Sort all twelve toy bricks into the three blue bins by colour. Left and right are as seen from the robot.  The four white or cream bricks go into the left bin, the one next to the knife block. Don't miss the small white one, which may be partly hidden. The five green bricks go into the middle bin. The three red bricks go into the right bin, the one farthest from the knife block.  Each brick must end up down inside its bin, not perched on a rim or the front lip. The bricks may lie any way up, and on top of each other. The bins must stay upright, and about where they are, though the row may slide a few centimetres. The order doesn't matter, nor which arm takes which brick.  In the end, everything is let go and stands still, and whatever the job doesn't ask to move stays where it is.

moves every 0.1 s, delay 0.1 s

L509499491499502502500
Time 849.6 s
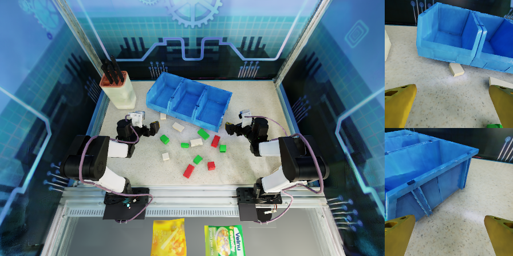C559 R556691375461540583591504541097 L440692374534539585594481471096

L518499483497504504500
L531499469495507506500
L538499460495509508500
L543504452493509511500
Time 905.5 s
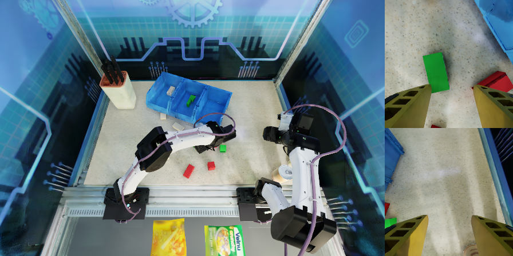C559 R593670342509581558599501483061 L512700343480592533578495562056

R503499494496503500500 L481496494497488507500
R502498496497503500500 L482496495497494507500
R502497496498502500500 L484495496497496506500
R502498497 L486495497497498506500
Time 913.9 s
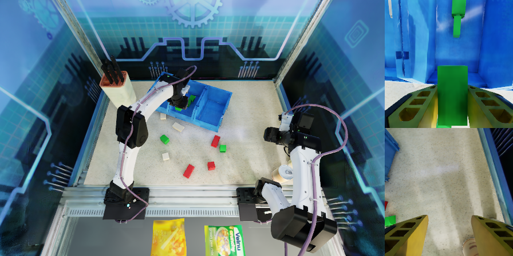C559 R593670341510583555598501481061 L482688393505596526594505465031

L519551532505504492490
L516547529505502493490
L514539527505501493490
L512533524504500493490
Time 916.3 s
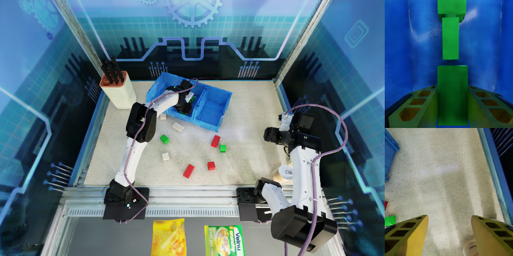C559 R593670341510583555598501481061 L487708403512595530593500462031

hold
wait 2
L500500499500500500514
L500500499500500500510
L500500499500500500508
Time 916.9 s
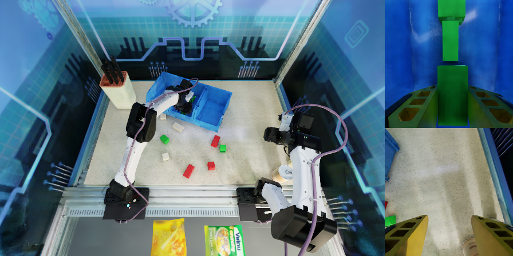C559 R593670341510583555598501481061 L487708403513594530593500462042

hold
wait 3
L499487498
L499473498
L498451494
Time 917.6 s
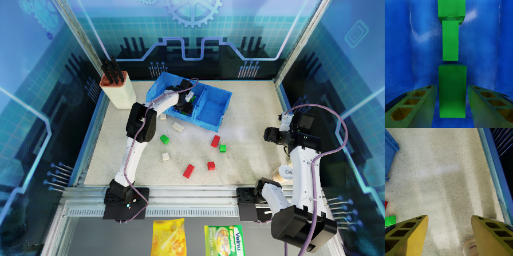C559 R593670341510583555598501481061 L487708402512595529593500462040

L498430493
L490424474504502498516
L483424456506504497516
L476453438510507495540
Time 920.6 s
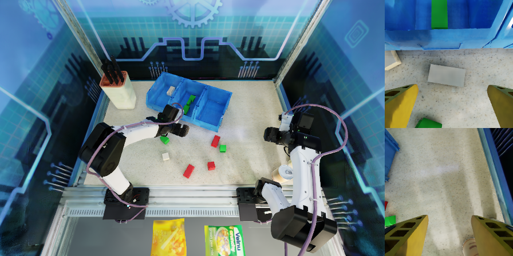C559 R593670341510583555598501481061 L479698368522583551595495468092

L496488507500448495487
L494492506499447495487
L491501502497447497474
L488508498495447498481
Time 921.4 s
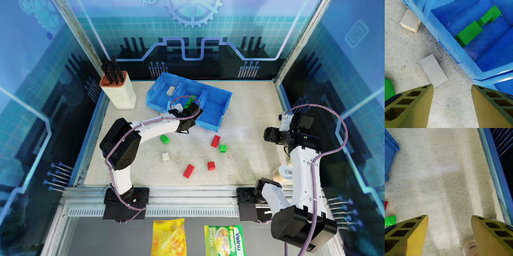C559 R593670341510583555598501481061 L487692371491584554585478548050

L475517494496456503500
L474515493497464505500
L475512492497476507500
L477511494498484509500
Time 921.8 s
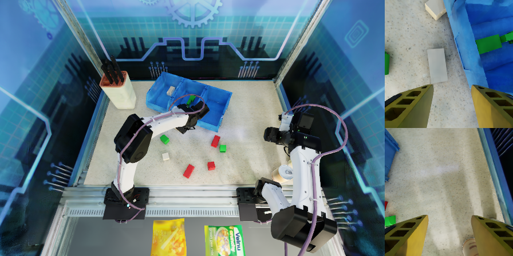C559 R593670341510583555598501481061 L486695371479587545560476576050

L479509496498490510500
L481509498498493510500
L483508499498494510500
L484508499498495510500
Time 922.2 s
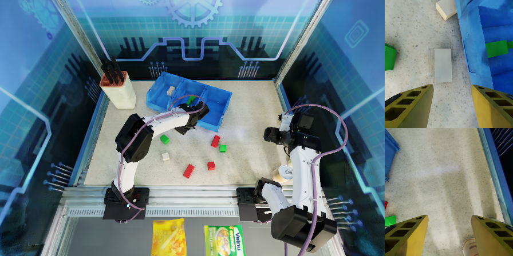C559 R593670341510583555598501481061 L485696370475587542554476581050

L486507498498497509500
L488504497499498507500
L492500498499499504500
L496500499
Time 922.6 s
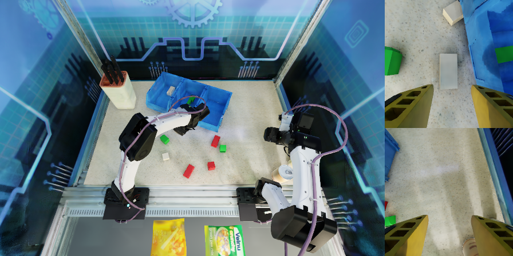C559 R593670341510583555598501481061 L482697369468585541553481583050

hold
hold
hold
hold
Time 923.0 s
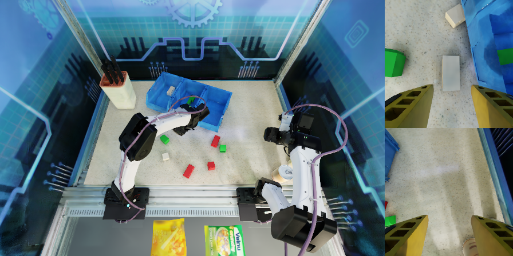C559 R593670341510583555598501481061 L481698369466585540553482583050

L499506503
L496513505
L493523508
L491532511
L490532509
L493528508
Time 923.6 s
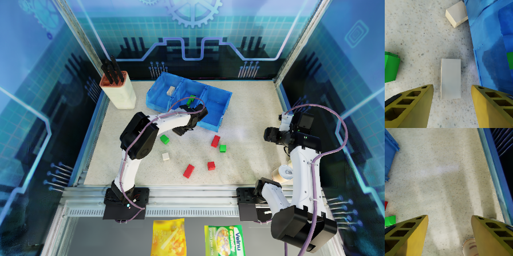C559 R593670341510583555598501481061 L479704371465585539551482584050

L498517506
L500511504
L499509502
L497509500
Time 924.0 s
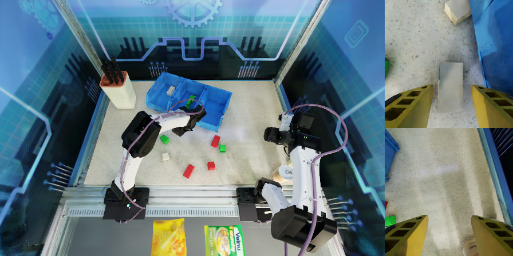C559 R593670341510583555598501481061 L479706373466585540552481584050

L496509499
L496509499
L497506499
L500503500
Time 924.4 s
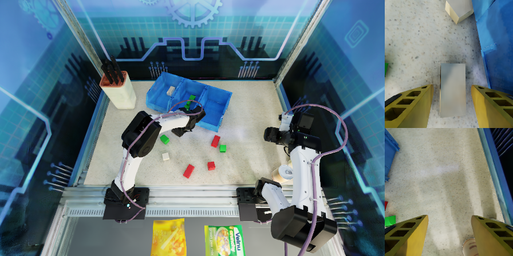C559 R593670341510583555598501481061 L478708373466585540553482583050

L501502500
hold
hold
hold
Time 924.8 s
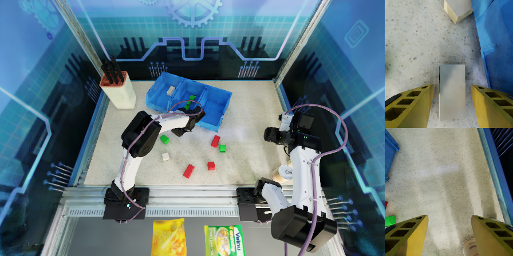C559 R593670341510583555598501481061 L478708373467585541553481583050

hold
L500501499500499500476
L500501499500499500476
L500500499500499500488
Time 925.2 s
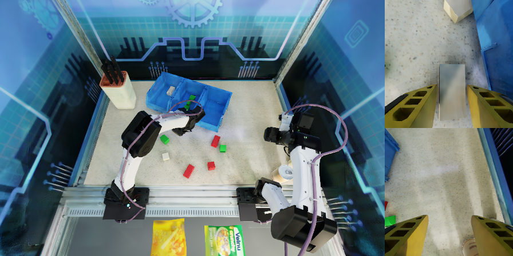C559 R593670341510583555598501481061 L478708373467585541553481583033

L500501499500499500493
L500501499500499500493
L500501499500499500493
L500500499500499500468
hold
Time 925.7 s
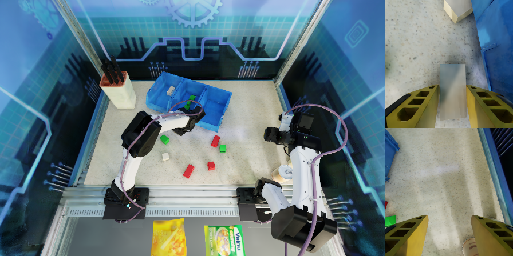C559 R593670341510583555598501481061 L478708373467585541553481583033

hold
hold
hold
L499495493
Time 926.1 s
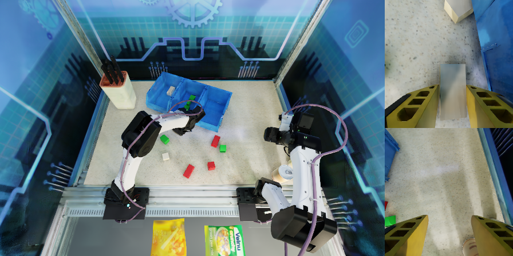C559 R593670341510583555598501481061 L478708373467585541552481583033

L499489487
L496475478499506501490
L491462471498512502490
L491454473498517502490
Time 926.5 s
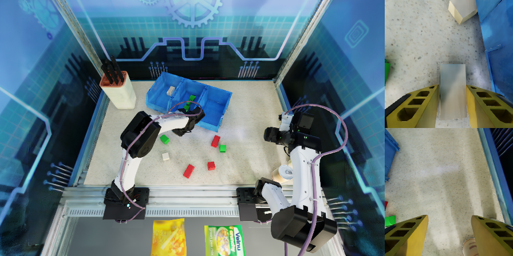C559 R593670341510583555598501481061 L475707368465585539554484583033

L496449485500520501490
L499458495501518500490
L498470496500515501490
L499481497500511501490
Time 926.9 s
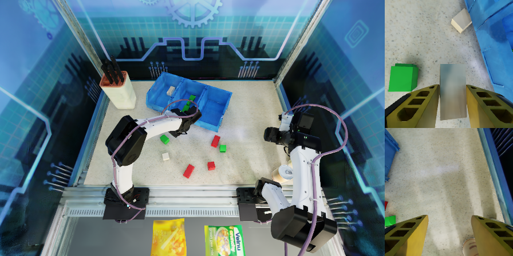C559 R593670341510583555598501481061 L474697365471585543565484575033

L501484498500508500490
L502484499501506499490
L503483500502505499490
L502482500503504499490
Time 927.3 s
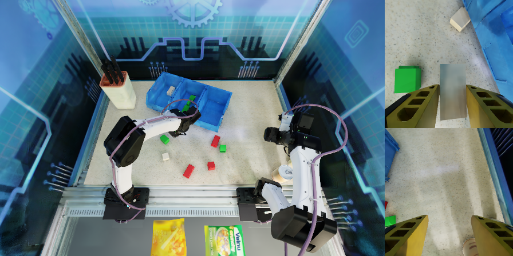C559 R593670341510583555598501481061 L474697364471586542568487573033

L502482500503504498490
L502484501503503498490
L501490500
L501497500
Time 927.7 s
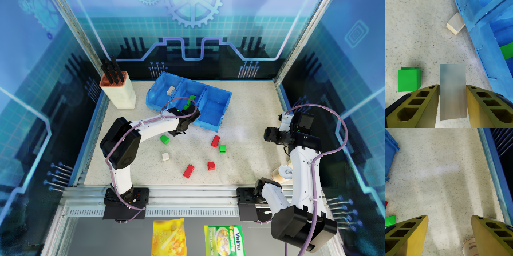C559 R593670341510583555598501481061 L474692365474585545569484570033

hold
hold
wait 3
L494494509499506501490
L488487518499513502490
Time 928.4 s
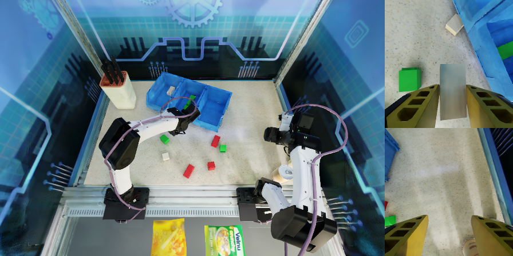C559 R593670341510583555598501481061 L474693365474585545570484569033

L479475532499523503490
L473465546499530502490
L471457557500537502490
L474454563500541502490
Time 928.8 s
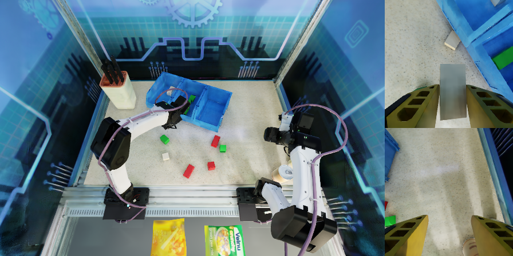C559 R593670341510583555598501481061 L462687374479587544584494554033

L479453572502544501490
L482454577503546501490
L487482578500547503490
L491512575496547505490
